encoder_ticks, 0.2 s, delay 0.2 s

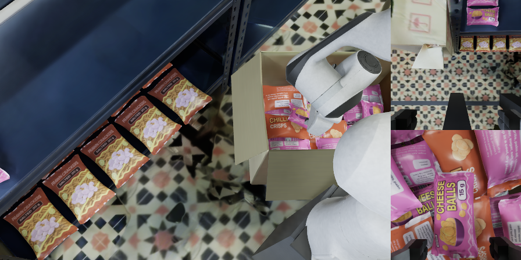R joints -75 81 15 -111 22 188 103, 226 -603 272, 17 15 -98, -47 88 5, 62. L joints 1 -38 0 -159 0 120 45, 329 272 868, 0 1 -100, 0 -100 -1, 78. Camera 139 -9 1316, 26 -28 -93, -73 -69 0
1191,2975,2220,780,2300,4187,3221,62,2055,1613,2043,242,2051,3416,2561,78

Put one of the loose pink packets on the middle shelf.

1201,3014,2185,857,2291,4112,3217,78,2055,1613,2043,242,2051,3416,2561,78
